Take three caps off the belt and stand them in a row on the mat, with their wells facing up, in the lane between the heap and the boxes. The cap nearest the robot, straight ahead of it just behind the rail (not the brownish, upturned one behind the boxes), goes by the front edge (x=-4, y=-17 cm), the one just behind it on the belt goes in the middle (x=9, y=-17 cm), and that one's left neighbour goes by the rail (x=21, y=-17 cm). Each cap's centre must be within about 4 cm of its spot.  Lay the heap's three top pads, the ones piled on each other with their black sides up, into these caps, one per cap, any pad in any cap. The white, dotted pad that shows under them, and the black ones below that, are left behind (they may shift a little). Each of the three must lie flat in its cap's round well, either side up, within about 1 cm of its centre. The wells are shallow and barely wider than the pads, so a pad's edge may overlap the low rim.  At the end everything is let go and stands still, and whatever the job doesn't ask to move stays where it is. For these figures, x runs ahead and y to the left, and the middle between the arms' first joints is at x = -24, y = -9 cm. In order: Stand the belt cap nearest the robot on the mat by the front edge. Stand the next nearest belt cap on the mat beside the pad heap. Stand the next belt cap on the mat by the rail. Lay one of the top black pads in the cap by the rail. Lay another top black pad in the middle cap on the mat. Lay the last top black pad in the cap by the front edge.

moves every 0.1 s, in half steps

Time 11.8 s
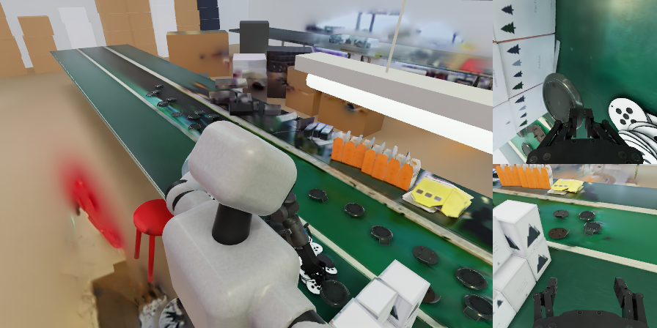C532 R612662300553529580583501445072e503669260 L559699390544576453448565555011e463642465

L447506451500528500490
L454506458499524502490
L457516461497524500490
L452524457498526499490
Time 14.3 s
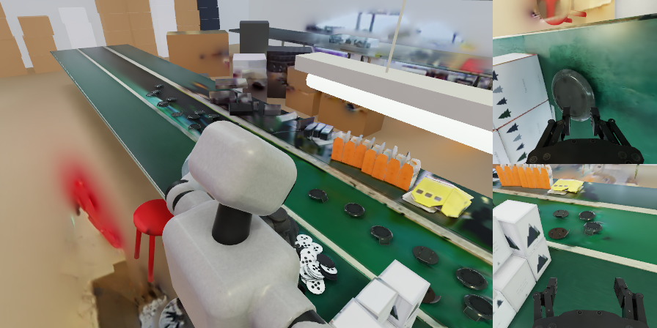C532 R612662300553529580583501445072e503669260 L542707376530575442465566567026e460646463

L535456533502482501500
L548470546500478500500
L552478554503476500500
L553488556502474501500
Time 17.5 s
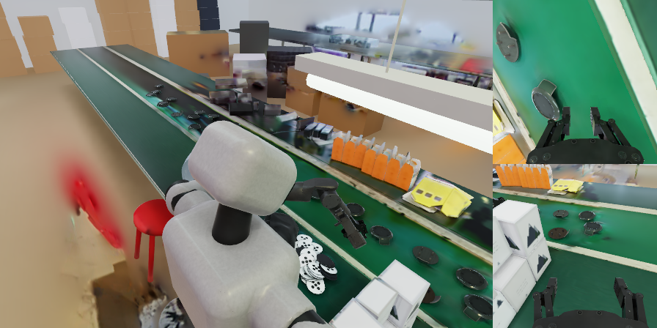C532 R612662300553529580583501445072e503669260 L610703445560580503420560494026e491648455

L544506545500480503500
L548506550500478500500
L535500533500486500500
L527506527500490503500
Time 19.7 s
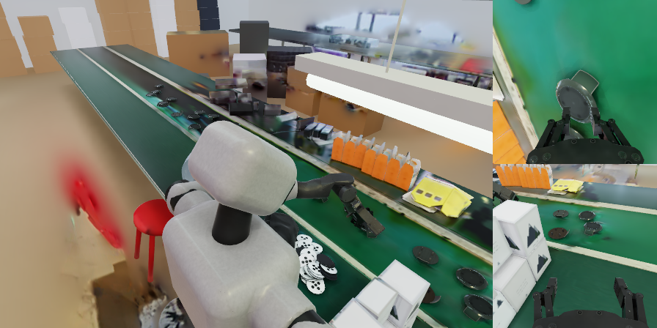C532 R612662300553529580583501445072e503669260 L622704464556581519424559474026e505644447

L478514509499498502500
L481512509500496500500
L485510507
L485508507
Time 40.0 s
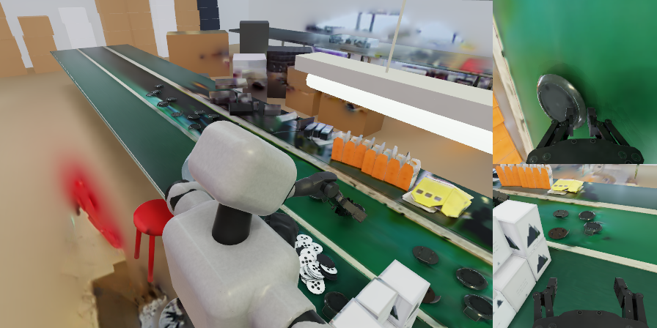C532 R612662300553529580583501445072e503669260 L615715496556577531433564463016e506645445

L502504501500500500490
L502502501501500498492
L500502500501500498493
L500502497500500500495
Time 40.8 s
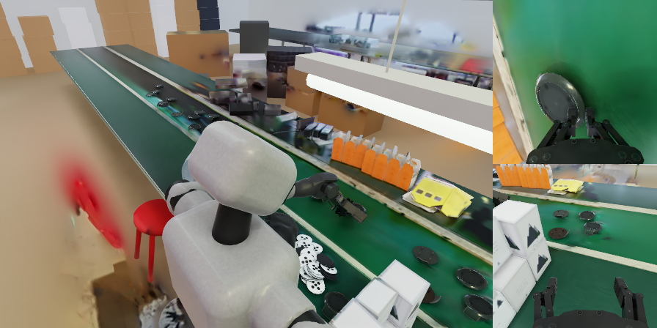C532 R612662300553529580583501445072e503669260 L616715496556576532433565463013e506645445

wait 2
L500492500
L500482500
L501454496
L502428491
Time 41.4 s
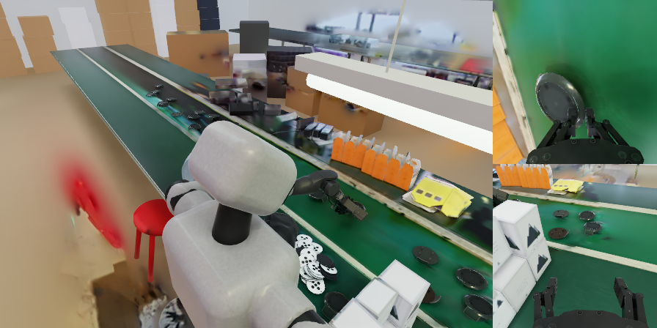C532 R612662300553529580583501445072e503669260 L615710495555577532433564462013e504645448

L506446495
L507478498
hold
hold
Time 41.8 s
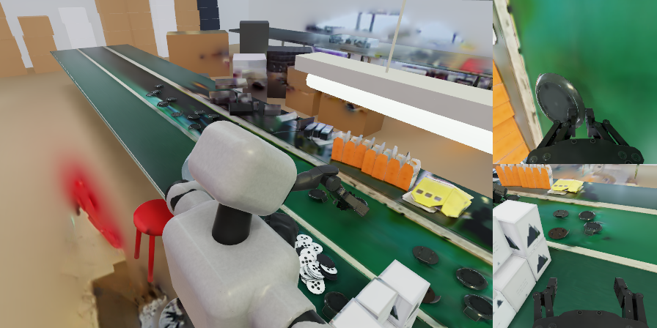C532 R612662300553529580583501445072e503669260 L615706495556576532433565463013e501643450

L494484478500506500490
L488470456499510502490
L482474440499518502490
L481484431500524503490
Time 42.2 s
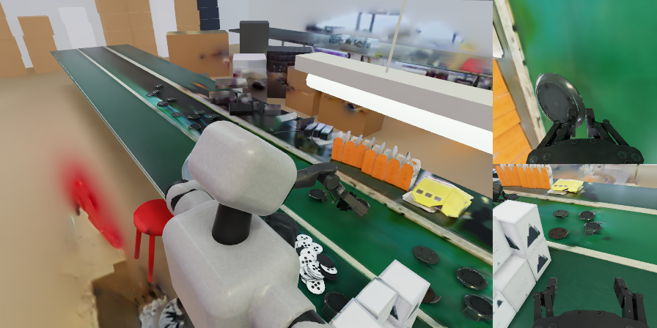C532 R612662300553529580583501445072e503669260 L613701485558577526430564469013e496643454

L477490431500524503490
L488492456502516501490
L488498456502518501490
L481500441500526503490
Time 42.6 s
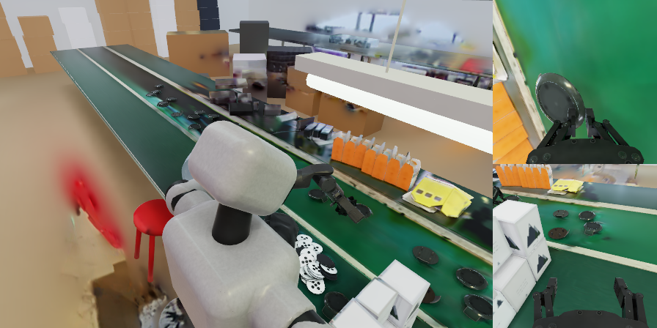C532 R612662300553529580583501445072e503669260 L610699474561577518425563480013e489644457

L479502440499526504490
L479502440500524503490
L478502432500528503490
L479504440499526504490
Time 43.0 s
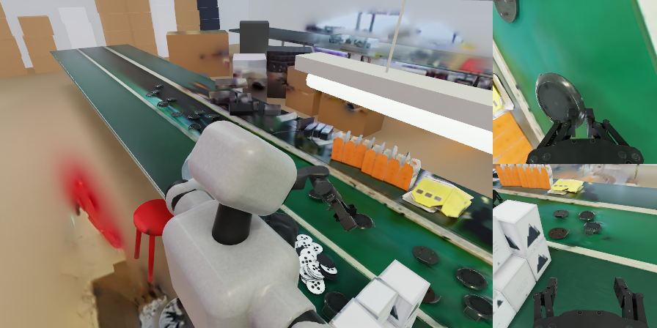C532 R612662300553529580583501445072e503669260 L605699462561579506421561495013e485644460

L480502443500524503490
L477502436500528503490
L481504441500526503490
L480502443500524503490
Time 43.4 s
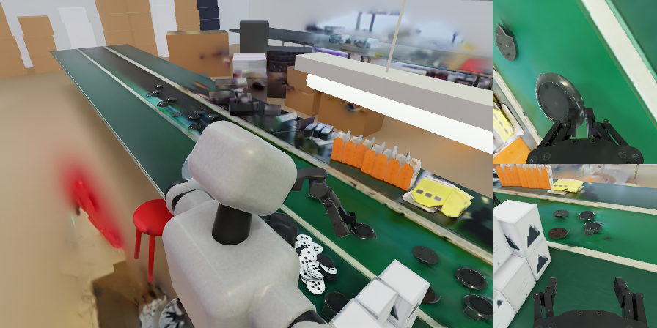C532 R612662300553529580583501445072e503669260 L602699450560580495421560510013e482643461

L477502433499528504490
L481502441499526504490
L481502444500524503490
L480498436500528503490
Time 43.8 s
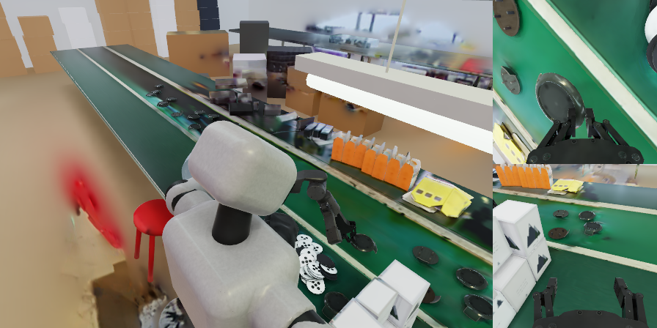C532 R612662300553529580583501445072e503669260 L597700437556582484422558525013e482643461

L481498441500526503490
L483498443502524501490
L480500433500528503490
L482500440500526503490
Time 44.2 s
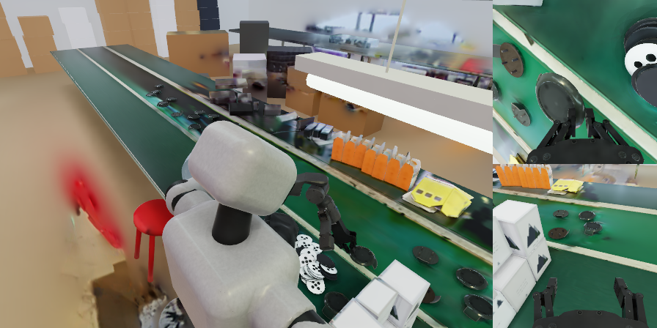C532 R612662300553529580583501445072e503669260 L593700424550583474427556539013e483643461

L485508442500524503490
L482516437500526503490
L480520436500526503490
L489512464502514501490e507514490
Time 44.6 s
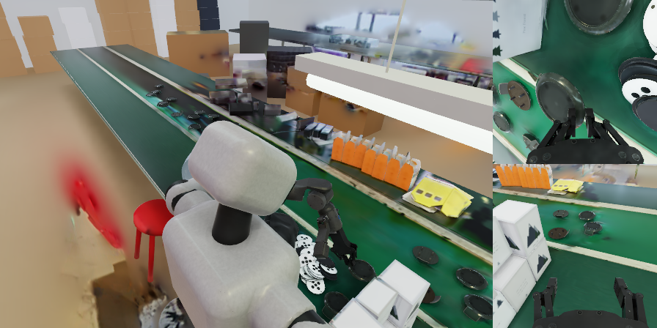C532 R612662300553529580583501445072e503669260 L590703413543584467434555551013e485644459

L494522478500506500490e502518491
L496530482500504500490
L493534482499504502490
L495528486499504502490
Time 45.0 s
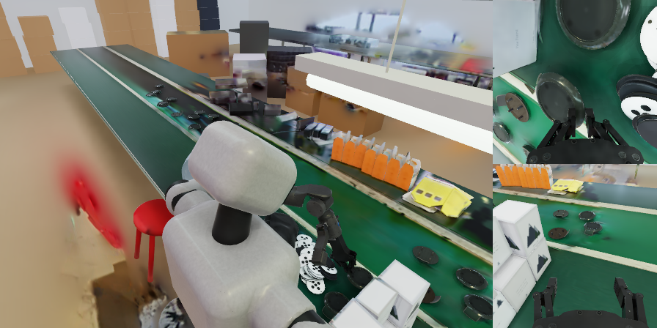C532 R612662300553529580583501445072e503669260 L589708410542584466435555553013e485647458

L496524489
L497518490
L498518493500502500490
L498516493
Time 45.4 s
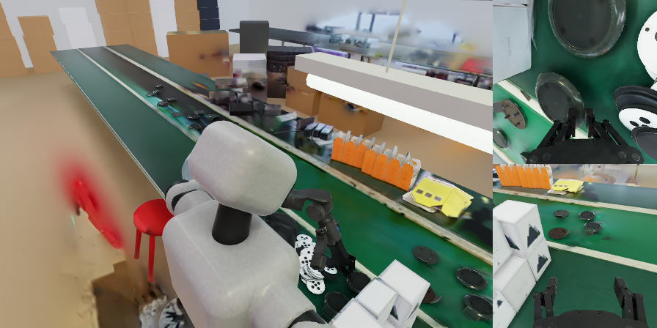C532 R612662300553529580583501445072e503669260 L588711409542584465436555554013e486648457

L496516492499502502490
L499516492
L499512494
L500506497
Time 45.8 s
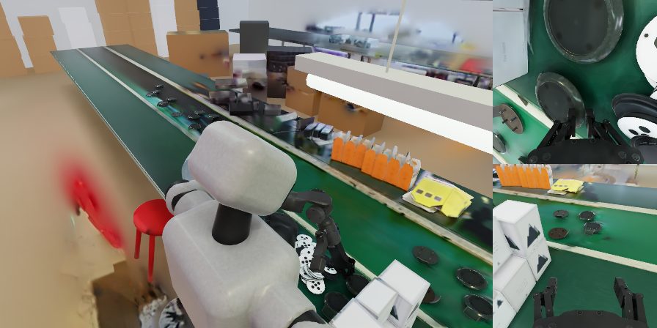C532 R612662300553529580583501445072e503669260 L588713408541584464436555554013e486649457

L498504499
L498504499
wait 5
L498500499500502500514
L497498500500502500508
L494486505500500500505
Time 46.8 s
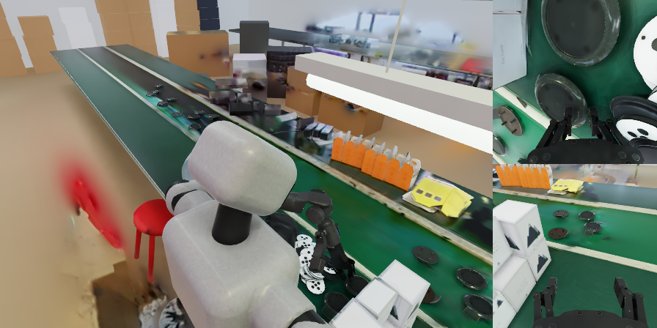C532 R612662300553529580583501445072e503669260 L587714407541584464436554555021e486648457

L493472510
L495454516502500507500
L497442520505500514500
L499446529507502520500
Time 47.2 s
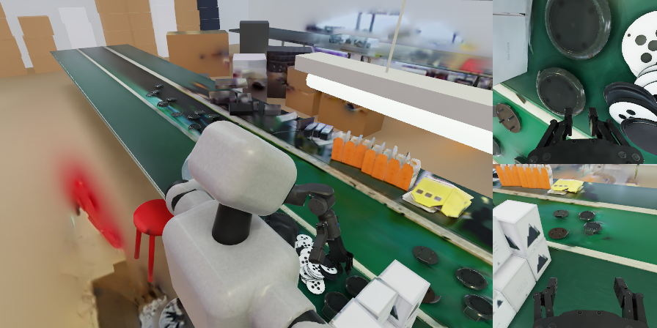C532 R612662300553529580583501445072e503669260 L584707410532588465432547556021e488644458

L494460538510502527500
L495472544510500530500
L492482544510502530500e553434492
L492488544510502530500e554428488
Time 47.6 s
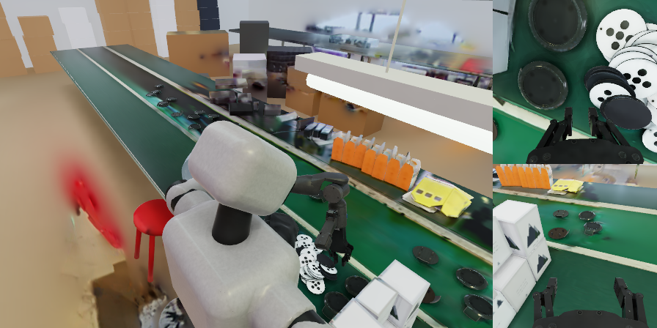C532 R612662300553529580583501445072e503669260 L581704417509595470424526560021e498634456

L491490553515500531500
L490492547512500531500
L492494551511502528500
L497494548513500517500
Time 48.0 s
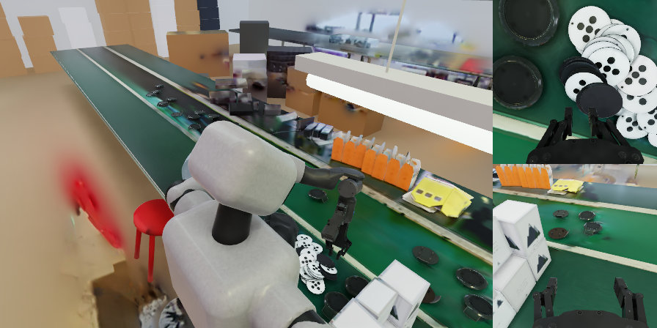C532 R612662300553529580583501445072e503669260 L578703424488596475421506561021e510619449

L498496540512500511500
L493498527504500511500e530462465
L497498528506500509500
L499498529507500508500
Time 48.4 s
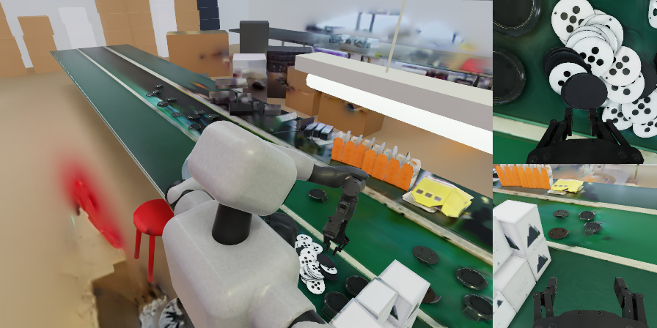C532 R612662300553529580583501445072e503669260 L576704429480595478421498561021e516613443

L499498519505500506500
L497498520505502506500
L497498520504502508500
L497498520505500506500
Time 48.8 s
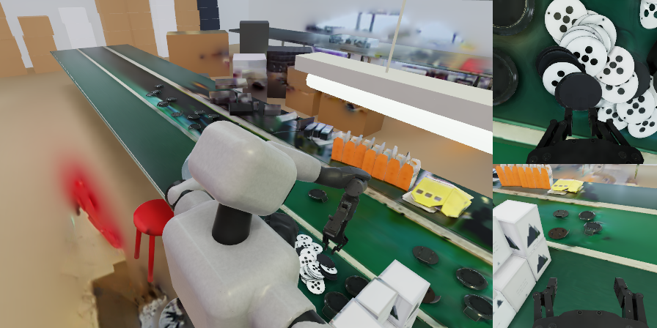C532 R612662300553529580583501445072e503669260 L575705431475594479422493562021e520611436

L500496520506500502500e507494488
L501494508
L503494502
L504494501
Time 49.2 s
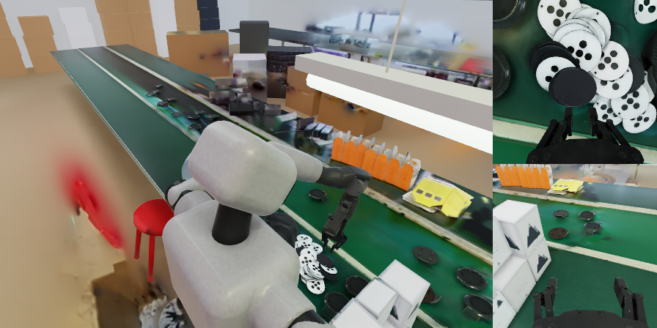C532 R612662300553529580583501445072e503669260 L575705433474594480422491562021e521610434

L504494501
L503496500
hold
hold
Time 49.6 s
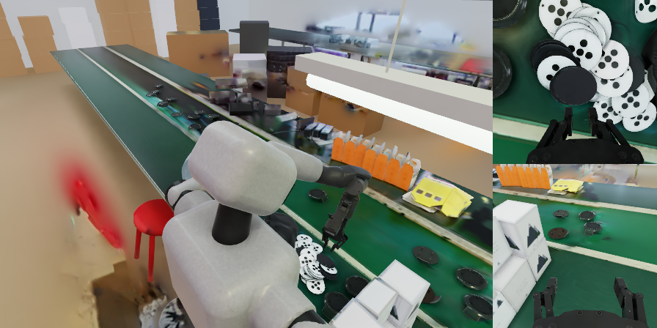C532 R612662300553529580583501445072e503669260 L575704433474595480422492562021e522610434

hold
hold
L498504496500500500540
L496508492497500500540
L493510492496500502538
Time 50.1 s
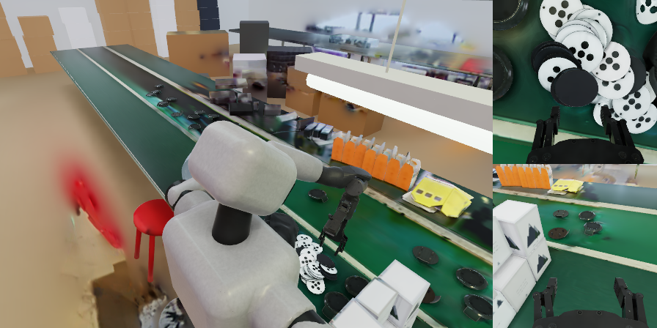C532 R612662300553529580583501445072e503669260 L575705432474594479422492562058e522610434

L494510491496500502519
L493510492498500503508
L494510491
L494512491497500500500e494512511
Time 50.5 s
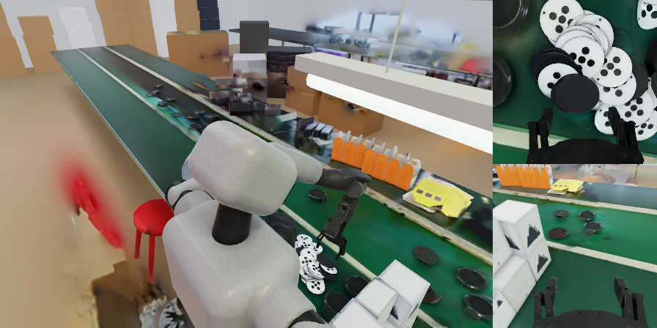C532 R612662300553529580583501445072e503669260 L574707431473594478422492562071e522611434

L493514490e493514512
L492514487494498501500
L494512488
L493512492496498502500
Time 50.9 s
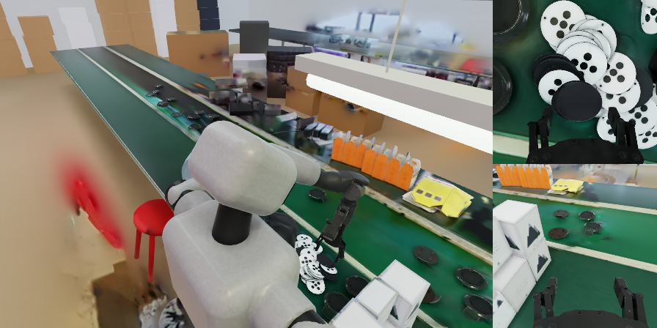C532 R612662300553529580583501445072e503669260 L573709429473593476422493562071e521612436

L493514492
L495514494
L495512496
L492514497e493522512
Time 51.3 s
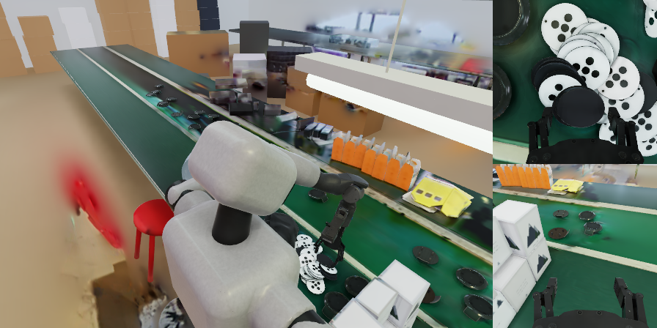C532 R612662300553529580583501445072e503669260 L572711428473593476422493562071e521614436

L494512498e492524514
L498508489
L496508495
L497508498
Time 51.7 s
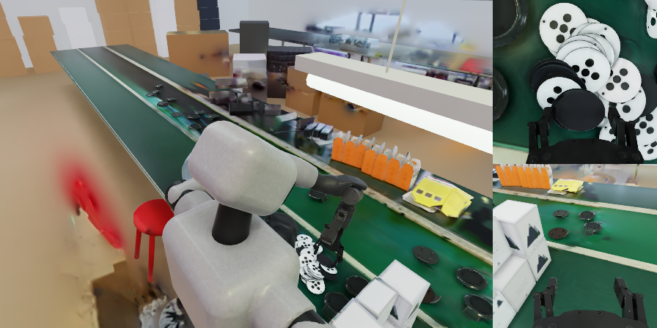C532 R612662300553529580583501445072e503669260 L571712427473593475422493562071e519616438

L497506498
L497504500
hold
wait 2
L498502499499500502483
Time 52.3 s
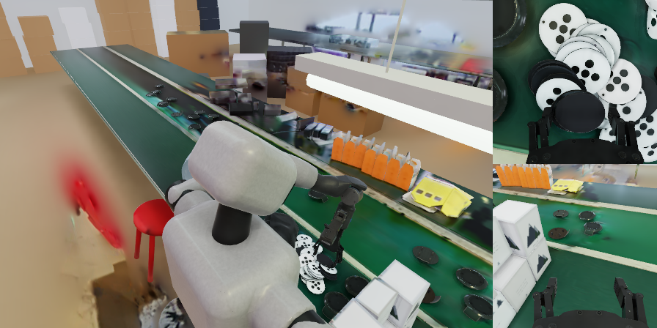C532 R612662300553529580583501445072e503669260 L571713427472593475422493562068e519616438

L498502499499500502483
L503500500500500500489
L501500498500500500494
L500500500500500500494
L500500500500500500494
L502492501500500500504
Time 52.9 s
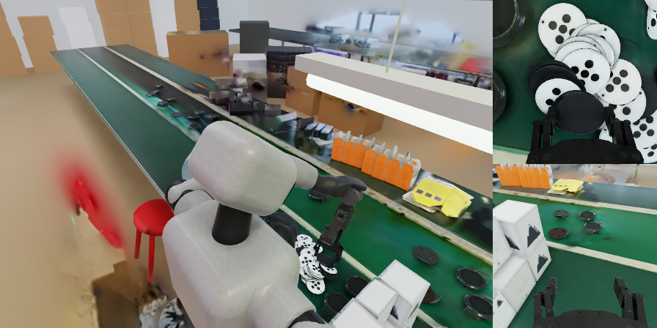C532 R612662300553529580583501445072e503669260 L571713427472593475422493562061e520616438

L505486504
L506468505
L507452508
L503466510
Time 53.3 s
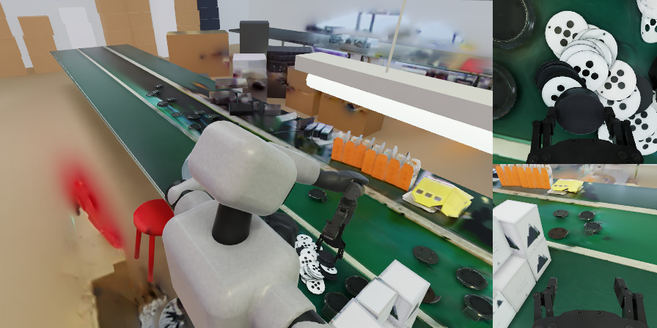C532 R612662300553529580583501445072e503669260 L572707427472592474421494561061e520612436

L500488510
hold
hold
hold
L516496482505504494500
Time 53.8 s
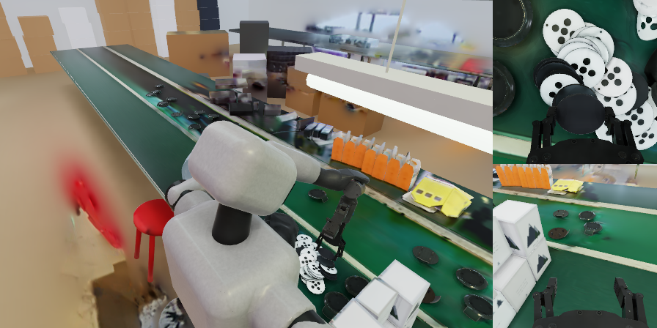C532 R612662300553529580583501445072e503669260 L573706427473593475422494562061e521610436

L530492463507508488500
L539492447509512482500
L544498448512512477500e498478496
L536498452511512481500e495494506
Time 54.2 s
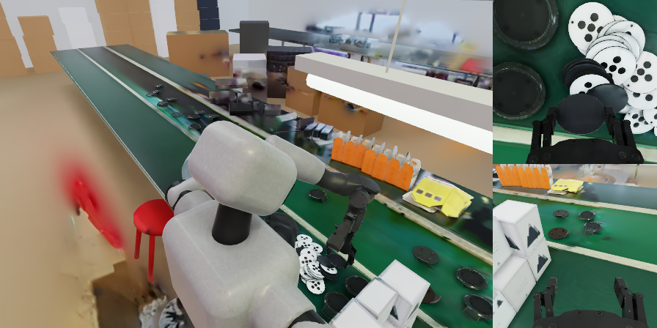C532 R612662300553529580583501445072e503669260 L581706419484598486426498568061e521604432

L538498438504510481500
L538504441508510479500
L535502449509512482500
L527508463507508488500e503524502
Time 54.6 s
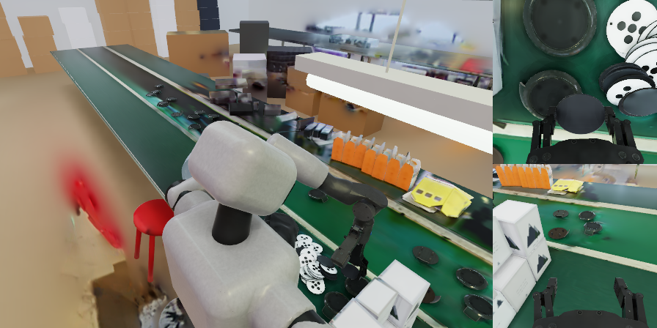C532 R612662300553529580583501445072e503669260 L589706409497600493432503573061e522603430

L521516471504504491500e501542513
L513520465498502496500
L511516476500502497500
L512512484501502496500
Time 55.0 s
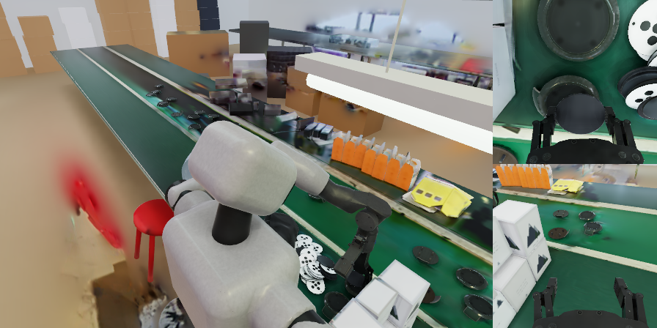C532 R612662300553529580583501445072e503669260 L592709404501600494434505575061e523608430

L511510488e502524504
L510510490502500497500e501526506
L508510486
L506510489500500497500
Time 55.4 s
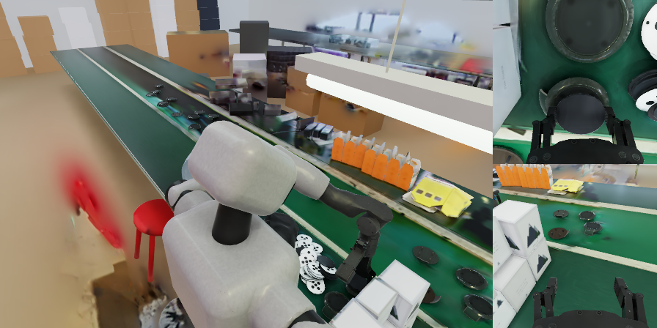C532 R612662300553529580583501445072e503669260 L593711402503600495434506575061e524611430

L507510490
L505506494
Le499510504
Le498508506
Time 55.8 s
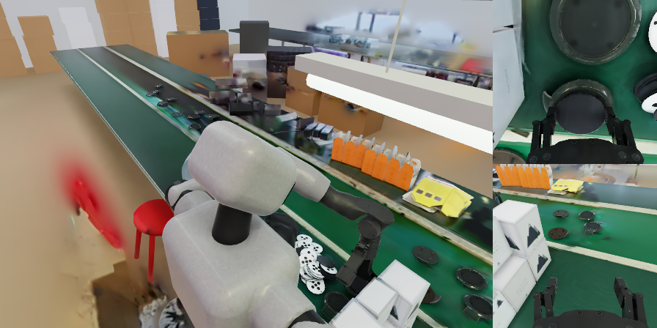C532 R612662300553529580583501445072e503669260 L594712401504600496435506575061e524613430

hold
hold
hold
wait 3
L500498500500502500514
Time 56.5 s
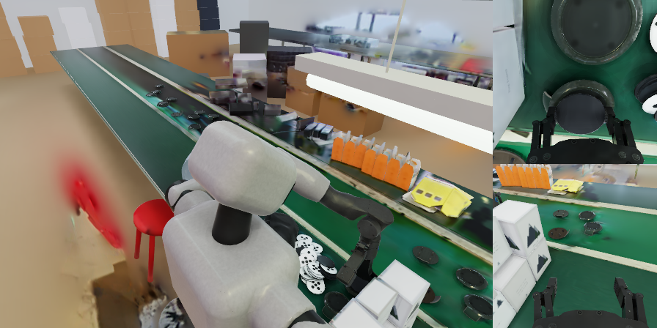C532 R612662300553529580583501445072e503669260 L594712401504600495434506575062e524613430

L500498500500502500511
L499490502501500498508
L499480502
L492466511498496506500
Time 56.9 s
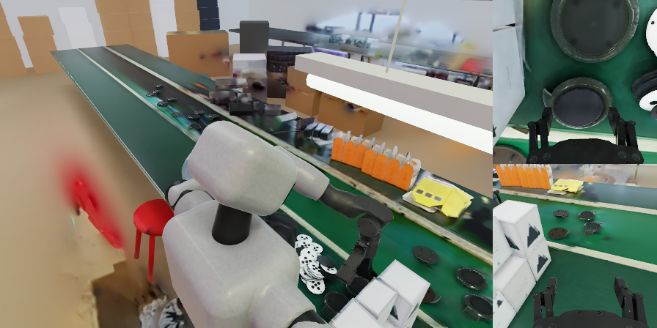C532 R612662300553529580583501445072e503669260 L593710401503600495434505575071e523612431

L482460521495490514500e491496516
L475470544495484516500e488502523
L465486551491480518500
L466494547493484517500
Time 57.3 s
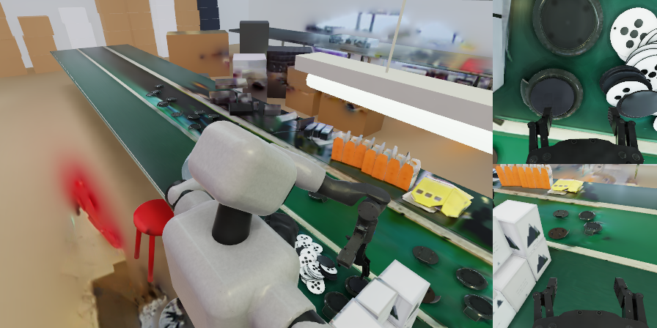C532 R612662300553529580583501445072e503669260 L587704410491599491425500566071e521612435

L466498550494484518500
L463500550493484520500
L465502551493484517500e495494506
L480504530498492509500e500484497
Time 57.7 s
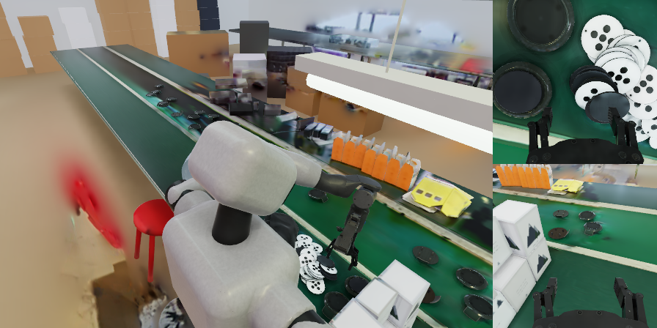C532 R612662300553529580583501445072e503669260 L580705418480597483419493558071e519613438

L486504532504494505500
L483506523497494508500
L481508529498494509500
L486508529502496507500
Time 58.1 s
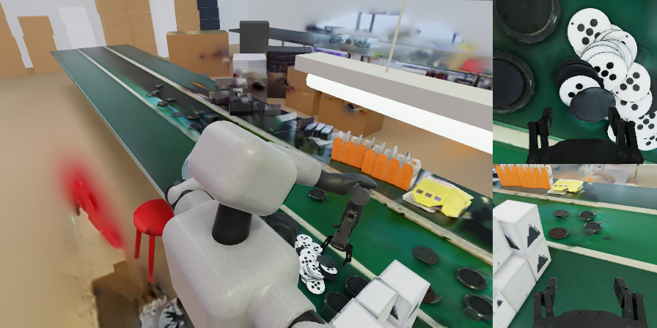C532 R612662300553529580583501445072e503669260 L577706423476595481416490554071e520612437

L489504522501496506500
L490504517
L493502517500498503500
L492502511499498504500
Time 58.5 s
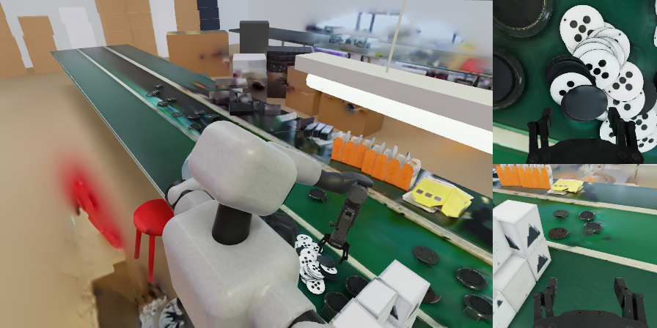C532 R612662300553529580583501445072e503669260 L575707426474594479415488551071e520611436

L493502517502498504500
L492502514500498503500
L496500509
L498498506
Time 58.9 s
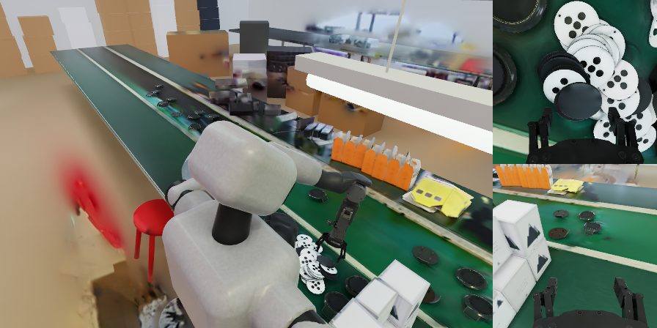C532 R612662300553529580583501445072e503669260 L573708428473594478414486550071e521611435

hold
hold
hold
L498504499
L497510498497500500500
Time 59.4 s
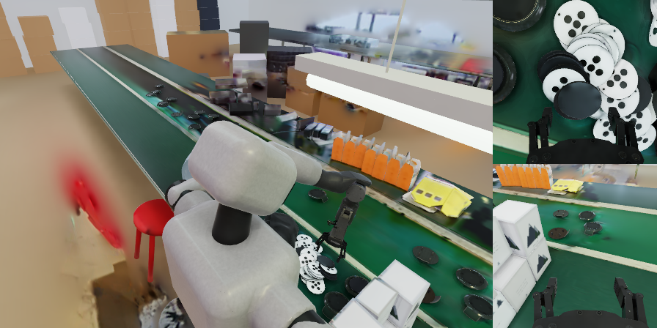C532 R612662300553529580583501445072e503669260 L573708428473594478414487550071e521611435

L495514496
L495512496
L495512496497500500500
L494514495
